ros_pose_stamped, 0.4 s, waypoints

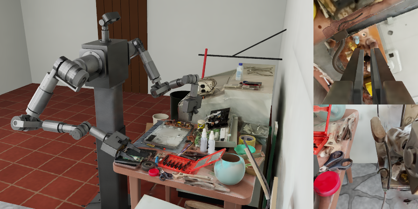R 370 -429 149, 93 -1 -37, -1 -100 1, 80. L 490 256 89, -10 3 -99, -42 -91 1, 5. Camera 938 -1680 917, -32 88 -34, 94 34 0
right_pose: {position: {x: 0.3701, y: -0.4293, z: 0.1494}, orientation: {x: 0.827, y: 0.001, z: 0.562, w: 0.008}}
right_gripper: {position: 0.0800}
left_pose: {position: {x: 0.4902, y: 0.2559, z: 0.0894}, orientation: {x: -0.976, y: 0.214, z: 0.050, w: 0.005}}
left_gripper: {position: 0.0050}

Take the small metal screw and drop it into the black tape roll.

right_pose: {position: {x: 0.3698, y: -0.4293, z: 0.1494}, orientation: {x: 0.827, y: 0.001, z: 0.563, w: 0.007}}
left_pose: {position: {x: 0.4441, y: 0.2023, z: 0.0947}, orientation: {x: -0.933, y: 0.284, z: 0.121, w: -0.187}}
left_gripper: {position: 0.0000}
